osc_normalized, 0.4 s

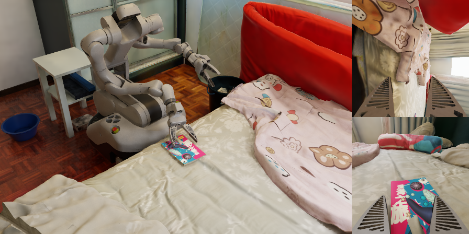R 584 -75 442, 84 -33 -42, -34 -94 7, 118. L 308 448 524, 93 1 -36, 36 0 93, 99. Camera 1585 -1026 1550, -62 55 -56, 66 75 0

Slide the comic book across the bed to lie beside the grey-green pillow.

[-0.020, -0.013, -0.051, 0.000, 0.000, 0.000, -1.00, 0.000, 0.000, 0.000, 0.000, 0.000, 0.000, -0.66]
